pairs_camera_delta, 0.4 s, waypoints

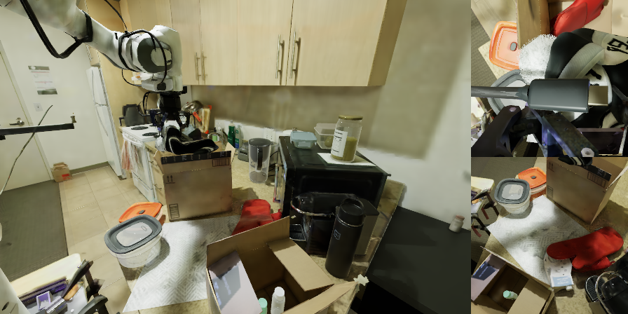R -247 -84 734, -12 88 46, 97 0 25, 62. Camera 611, 0 -93 -36

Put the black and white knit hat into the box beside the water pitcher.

position x=-11 y=-43 z=+78 rotation rx=+1.9 ry=+1.9 rz=+1.5 grip=-39
